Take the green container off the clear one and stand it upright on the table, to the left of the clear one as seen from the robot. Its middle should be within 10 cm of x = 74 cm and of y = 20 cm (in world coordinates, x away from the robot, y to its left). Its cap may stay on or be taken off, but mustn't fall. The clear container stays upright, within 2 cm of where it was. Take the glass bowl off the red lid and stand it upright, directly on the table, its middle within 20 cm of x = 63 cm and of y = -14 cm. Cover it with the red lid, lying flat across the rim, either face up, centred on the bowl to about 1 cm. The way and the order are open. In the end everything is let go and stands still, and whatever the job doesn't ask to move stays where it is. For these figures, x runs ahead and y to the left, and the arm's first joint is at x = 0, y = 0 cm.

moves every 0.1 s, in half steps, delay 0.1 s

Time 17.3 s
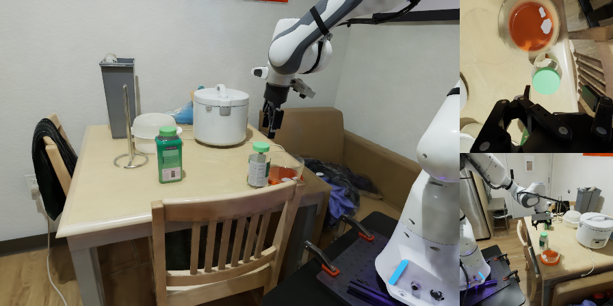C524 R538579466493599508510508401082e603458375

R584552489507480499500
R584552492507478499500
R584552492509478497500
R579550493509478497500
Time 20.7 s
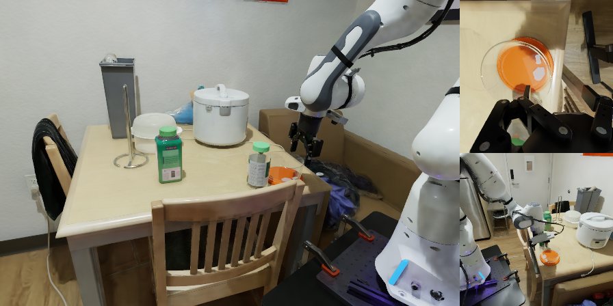C524 R566599465496599511536512408082e605459378

R500526508499500499468
R498546513499500499470
R498560518500500500480
R497560520500500500489
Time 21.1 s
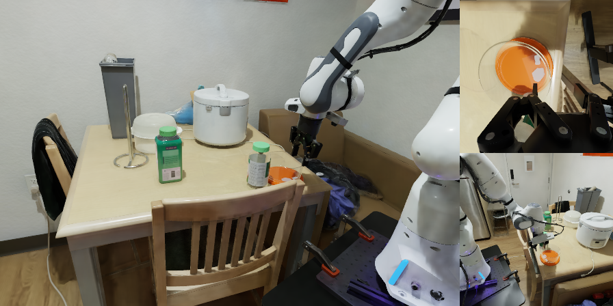C524 R567602465496599511537512408051e604459381

R494560520
R494552520
R493544521
R490532521
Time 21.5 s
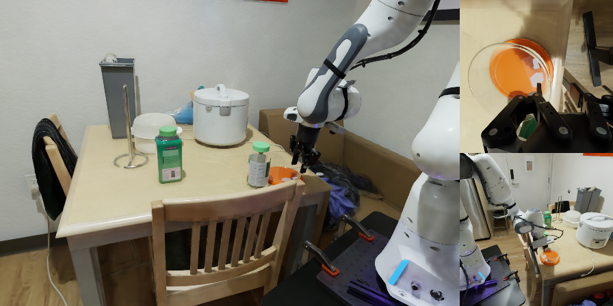C524 R567609466497599511537511408050e600461386

R490528521
R490526521
R491526520
R491522520
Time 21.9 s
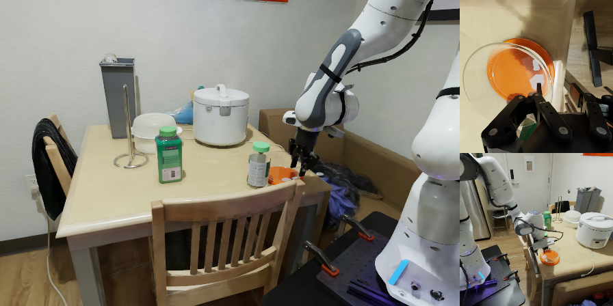C524 R567612466497599511537511408050e598462389

R491524520
R491526520
R493522518
R493518518
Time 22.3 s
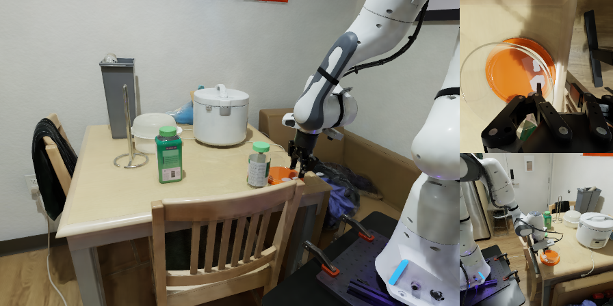C524 R567614466497599511537511408050e597463391

R493514518
R493512518
R494510517
R493510515
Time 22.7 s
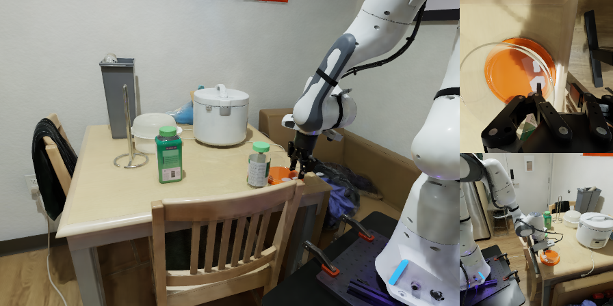C524 R567615467497599511537511408050e597463392

R494510514
R496508510
R497506506
hold
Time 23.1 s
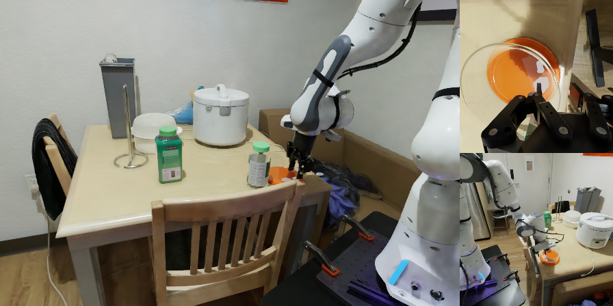C524 R566616468496599511536511408050e595464394

hold
R500496497
R500496497
R500496497
R500496497
R500496497
R500496497
R500496497
R500496497
R500496497
R500496497
R500498497
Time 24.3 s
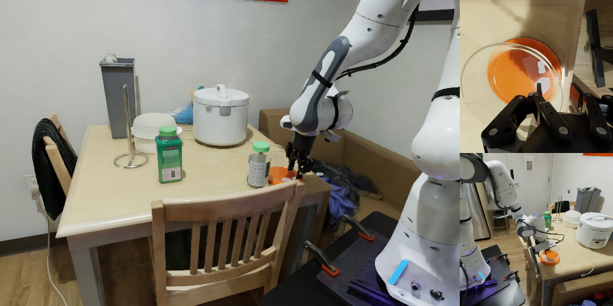C524 R566616469496599511536512408050e595464394

R501498496
R501500496
R501500496
R503500494
R501500496500500500460
R501500496500500500460
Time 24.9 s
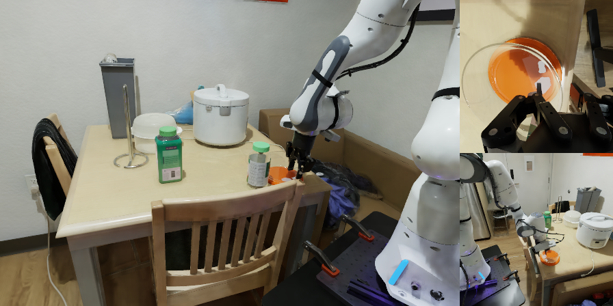C524 R566616469496599511536512408047e595464394

R501500499500500500460
R500500500500500500462
R500500500500500500471
R500500500500500500480
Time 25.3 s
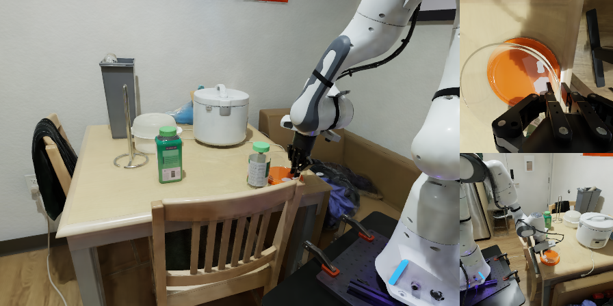C524 R566616468496599511536512408010e595464394

R500500500500500500490
R500500500500500500492
R500500500500500500492
R499500501500500500492
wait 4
R503486503
R507472504
R507454524
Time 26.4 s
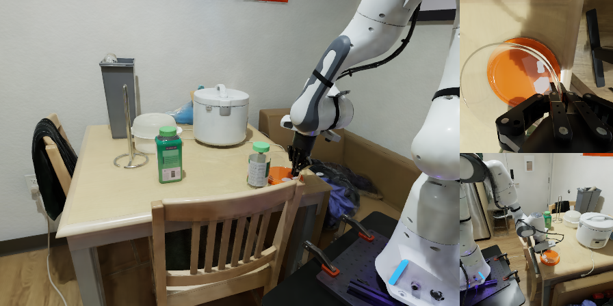C524 R566616468496599511536511408008e596464393

R508436545
R497440575
R487452599
R482470611
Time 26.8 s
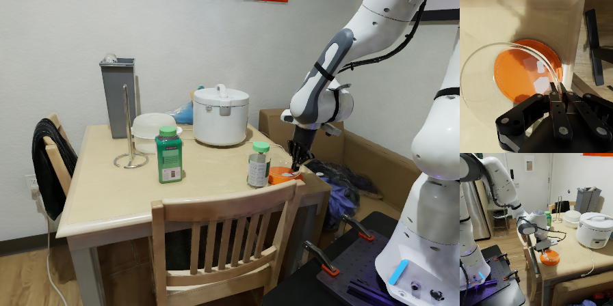C524 R565610473495599510536511407008e597463392

R478488618
R478500621
R475508624
R472512624
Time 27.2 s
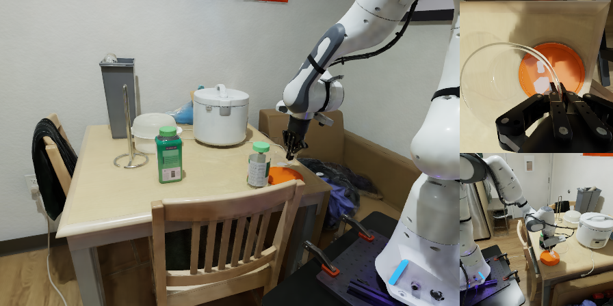C524 R562607486496599511536512408008e594466397

R471510625
R468510625
R468508625
R465508625
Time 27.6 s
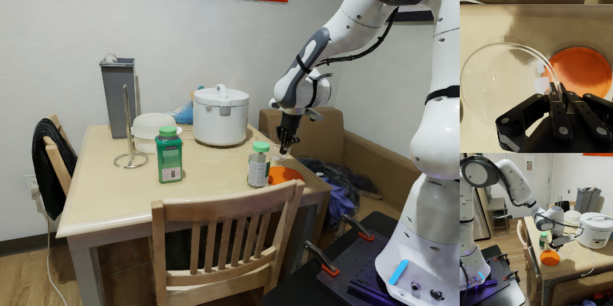C524 R559607499496599511536512408008e591471405

R465508622
R473510596
R476518587
R480524577
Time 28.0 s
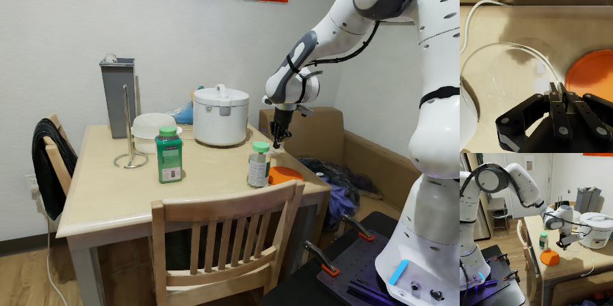C524 R555608512496599511536512408008e587476412

R483522569
R486528558
R491532548
R492532538
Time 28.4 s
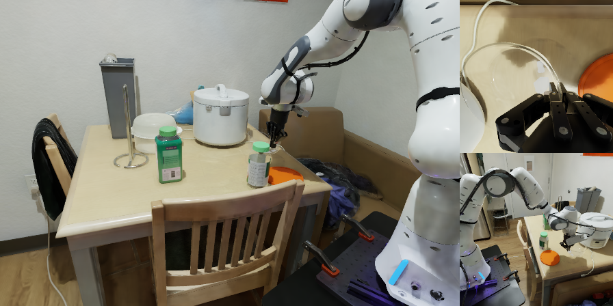C524 R553610518497599511536512408008e585481417

R495532530
R495528527
R495522524
R495518524
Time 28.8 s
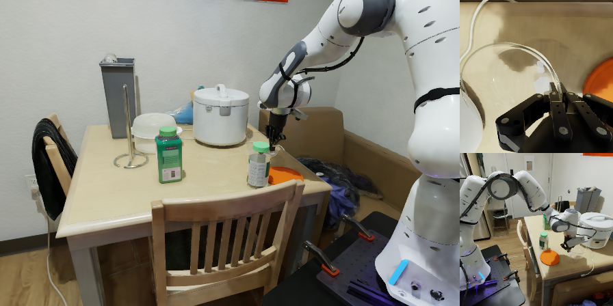C524 R553615519497599510537511408008e584484419

R497518525
R497516525
R497516525
R497514525
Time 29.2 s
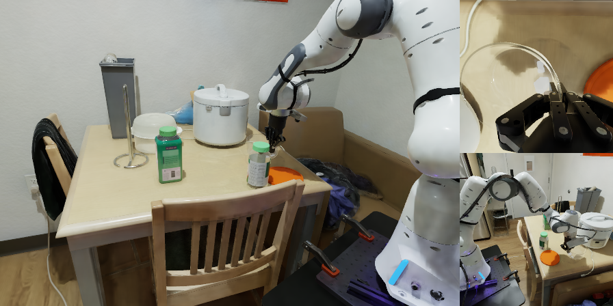C524 R553616519497600509537510407008e584485420

R497514525
R495510527
R495508527
R495506527
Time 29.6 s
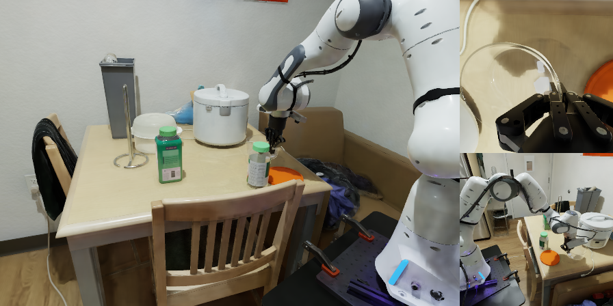C524 R553617519497600509537510407008e584486421

R497506525
R498508521
R498506516
R498504507
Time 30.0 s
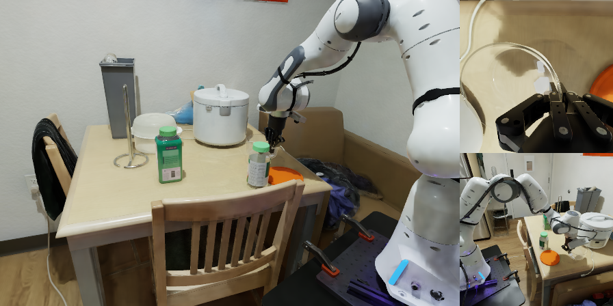C524 R553618522496599511536511408008e584487422

hold
hold
R499502496
R501502496
